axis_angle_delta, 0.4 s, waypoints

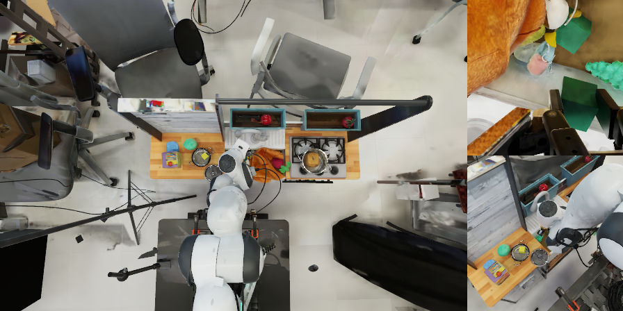R 665 -51 120, 24 -18 -95, -23 94 -24, 32. Camera 528 -16 1308, 10 0 -99, 4 -100 0

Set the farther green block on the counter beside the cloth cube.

position: -9.5 12.2 11.3; rotation: 0.12 -0.20 0.97 9.2; gripper: 0.0
